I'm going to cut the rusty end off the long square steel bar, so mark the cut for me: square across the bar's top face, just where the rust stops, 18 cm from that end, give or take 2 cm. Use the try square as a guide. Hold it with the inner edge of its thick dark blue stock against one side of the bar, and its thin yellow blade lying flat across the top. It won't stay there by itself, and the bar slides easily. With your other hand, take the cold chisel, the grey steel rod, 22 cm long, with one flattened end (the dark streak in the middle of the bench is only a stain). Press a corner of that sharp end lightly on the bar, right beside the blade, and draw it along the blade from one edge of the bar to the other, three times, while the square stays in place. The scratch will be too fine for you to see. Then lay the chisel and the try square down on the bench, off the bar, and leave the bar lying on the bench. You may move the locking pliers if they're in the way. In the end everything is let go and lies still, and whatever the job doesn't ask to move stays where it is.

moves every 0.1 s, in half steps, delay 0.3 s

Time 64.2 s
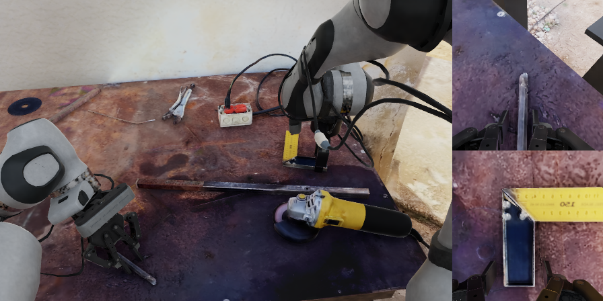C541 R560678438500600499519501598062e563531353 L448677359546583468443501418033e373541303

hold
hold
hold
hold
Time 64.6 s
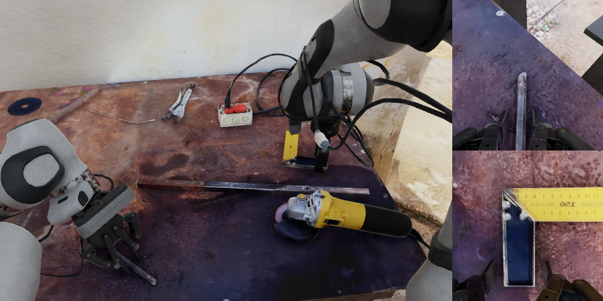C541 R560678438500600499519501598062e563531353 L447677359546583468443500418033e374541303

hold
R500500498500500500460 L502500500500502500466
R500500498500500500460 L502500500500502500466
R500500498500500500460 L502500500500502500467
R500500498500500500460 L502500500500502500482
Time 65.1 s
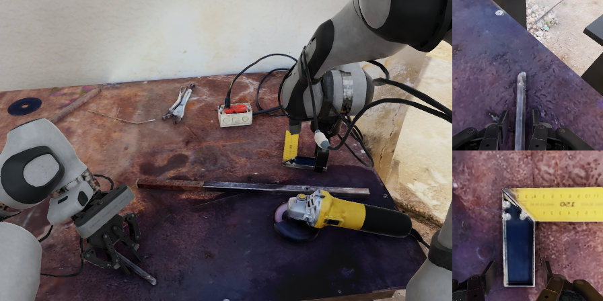C541 R560678438500600499519501598061e563531353 L447677358546583468443500418033e374540303

R500500498500500500461 L500500500500500500487
R500500498500500500461 L500500500500500500487
R500500498500500500461 L500500500500500500487
hold
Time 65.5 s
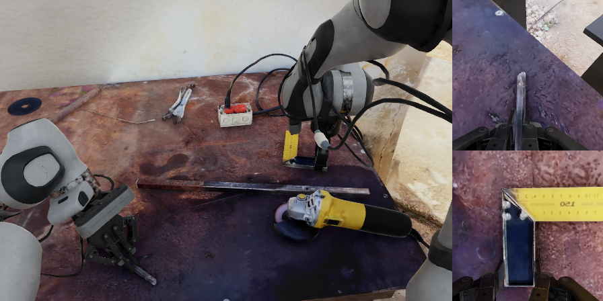C541 R560678438500600499519501598039e563531353 L447677358546583468442500418013e374540303

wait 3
R500474498 L500472502505500507490
R500450498 L500444502509500514490
R486426489 L498434508509490518490
R474406478 L495438507506478522490
R473414474 L494458501503476517490
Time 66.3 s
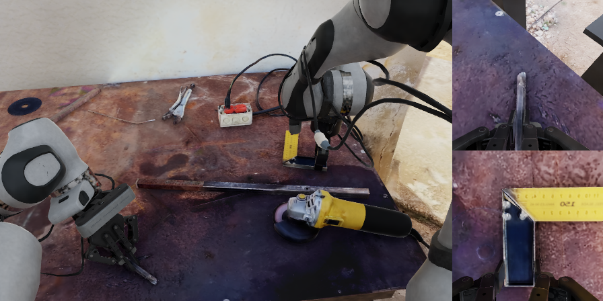C541 R560677438500600500519500598039e563530351 L448674359544584469441501419013e375539301

R459438459499498496490 L500472502498472512490
R449464447499498496490 L508478510496466509490
R441482439497496493490 L513480517496462507490
R433490436497496493490 L514480523498460508490e519484485
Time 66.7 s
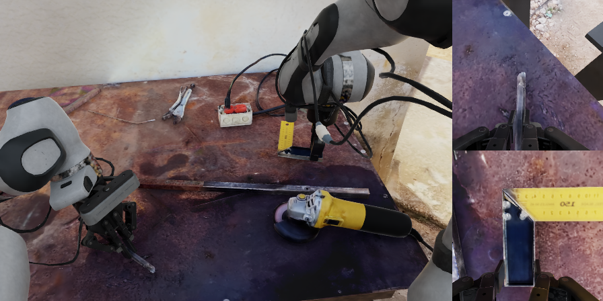C541 R553666436497600500518500598039e563525345 L446667360535590475449496414013e381532294

R429490439499496494490 L513480525498458508490e519484485
R428488443501496494490 L513480525498458508490
R429486447503496495490 L513480527499458506490
R429484449505496495490 L513480527499458506490
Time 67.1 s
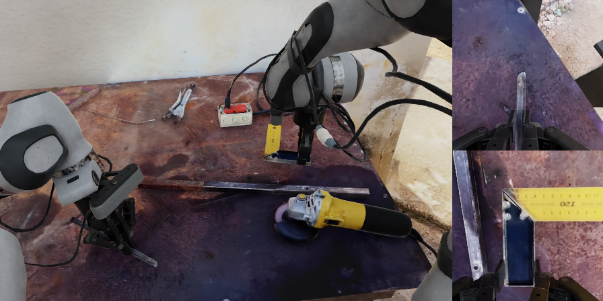C541 R543666428498600498516502599039e562523341 L447665362533592478463491408013e384530293

R431484449505498495490 L511482527498458508490
R429486449505498495490 L511482527498458508490
R428486451505496495490 L511482527498458508490
R430486453505496497490 L509482528498460508490
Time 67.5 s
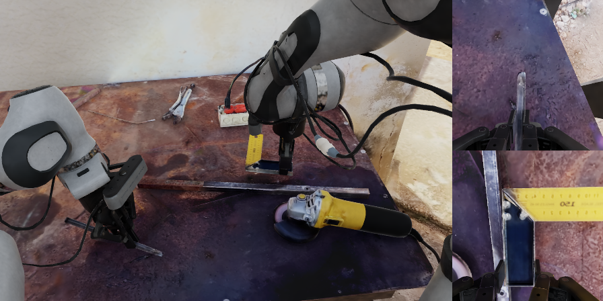C541 R529666419498600497513503599039e560522337 L449662365531594483483488402013e388527292

R429494455505496497490 L510480531498456508490
R431504456507496497490 L510478533498454510490
R448506465507498495490 L508480530500460508490
R457520471507498495490 L508480532500456510490
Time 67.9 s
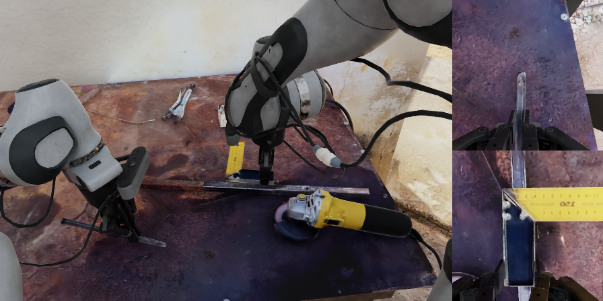C541 R518666412498600497511503599039e558521335 L450661367528595486499486401013e392524292

R464534478505498495490 L509478535500452510490
R477530491505500495490 L511476539498446512490e539480500
R489526502505500495490 L510474541498444512490
R498516510505502495490 L509472545497442514490
